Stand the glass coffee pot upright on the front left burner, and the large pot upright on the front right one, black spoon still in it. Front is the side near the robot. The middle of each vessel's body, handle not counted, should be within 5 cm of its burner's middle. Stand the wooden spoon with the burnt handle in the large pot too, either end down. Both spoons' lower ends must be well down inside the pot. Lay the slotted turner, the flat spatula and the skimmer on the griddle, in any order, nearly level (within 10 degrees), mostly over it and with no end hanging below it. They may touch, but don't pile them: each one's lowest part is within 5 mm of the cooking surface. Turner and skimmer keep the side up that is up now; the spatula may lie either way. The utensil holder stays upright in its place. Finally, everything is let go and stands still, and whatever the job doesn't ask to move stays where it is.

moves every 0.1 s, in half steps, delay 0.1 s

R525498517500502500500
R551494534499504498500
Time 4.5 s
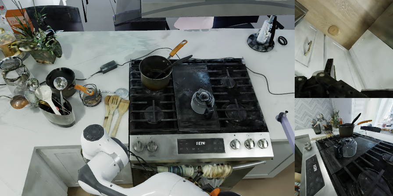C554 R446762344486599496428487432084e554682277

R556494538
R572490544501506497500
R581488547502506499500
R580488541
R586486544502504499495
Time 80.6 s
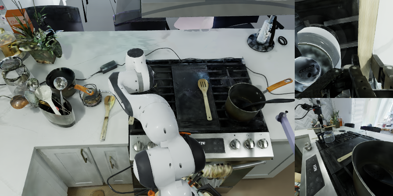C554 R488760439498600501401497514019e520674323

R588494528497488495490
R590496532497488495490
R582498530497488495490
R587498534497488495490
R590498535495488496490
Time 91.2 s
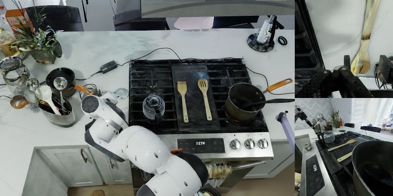C554 R449767419502591542400501504042e521672305

R473570484513504501500
R480558487510502501500
R488550489507502500500
R492542491507502500500
R495536492508502502500
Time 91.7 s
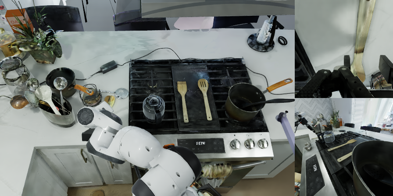C554 R445777417503589546400501505042e517672309

R495532492508502502500
R496530491506500501500
R496528491
R496526491506500501500
R495526489506500501500
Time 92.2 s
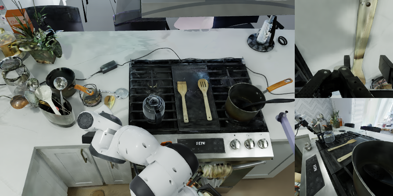C554 R444782418503588548400501505042e515673312

R495522489
R497518488
R498512489
R499508491
R499506491
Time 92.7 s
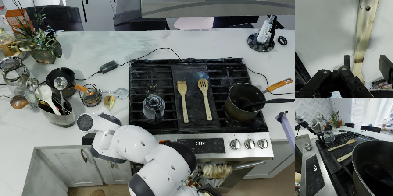C554 R444784417504588548400501505041e514673313

R498506489
R501506490
R502504492
R502500496
R503496498
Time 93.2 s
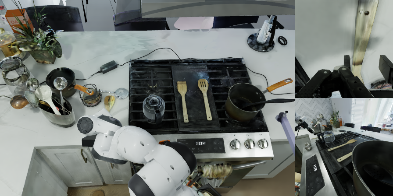C554 R443786416503587549400500505041e514673313

R502494499
R502494499
R502496499
R502498499
hold
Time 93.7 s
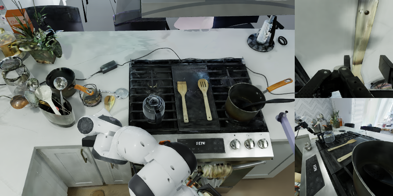C554 R443785416503587550400500505041e514673312

hold
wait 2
R499518498
R499532498
R496542498
R493546500
